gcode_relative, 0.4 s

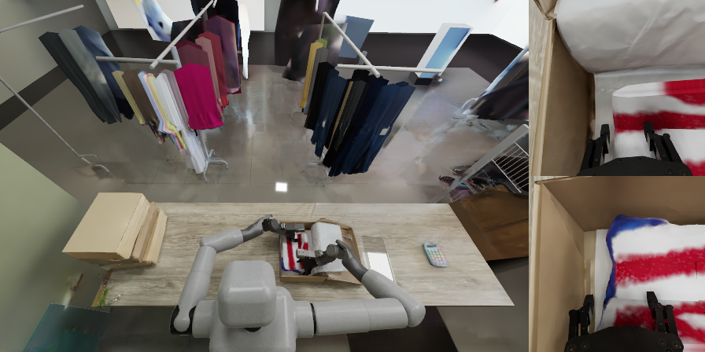R 247 -237 37, -8 58 -81, 99 -2 -11, 66. L 436 -245 35, 7 -70 -71, -99 3 -12, 44. Camera -49 -28 1214, 63 -1 -78, 0 -100 1

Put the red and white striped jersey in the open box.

T1 G91 G1 X-2.7 Y-12.2 Z72.1 A-5.5 B-4.1 C0.5 S67.4
T2 G91 G1 X-1.2 Y16.9 Z72.5 A3.2 B5.4 C0.3 S45.4
